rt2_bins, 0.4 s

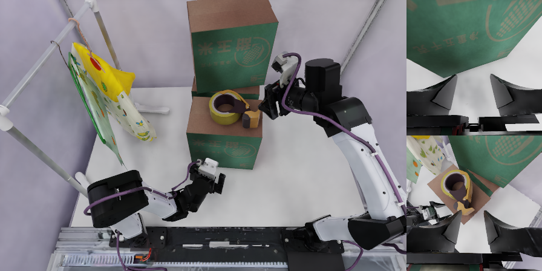R 333 -129 375, 67 58 -47, 65 -76 -1, 54. L 234 40 75, 88 -39 -28, -40 -91 0, 79. Camera -147 24 953, 53 5 -85, 3 -100 -5

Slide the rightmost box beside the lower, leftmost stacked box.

0 128 128 129 128 129 128 91 128 128 128 129 128 128 15
